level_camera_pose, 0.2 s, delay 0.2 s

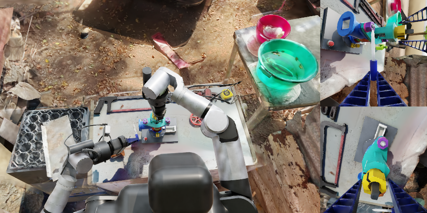R -36 949 420, -1 100 0, 40 0 -92, 51. L -132 974 301, 73 48 49, 48 -87 14, 13. Camera 1204, -1 90 44, 100 2 0
R491737355499600500540500408051 L467744325573548549548413514013

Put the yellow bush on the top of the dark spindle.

R491737355499600499593500463051 L467744325573548549548413514000
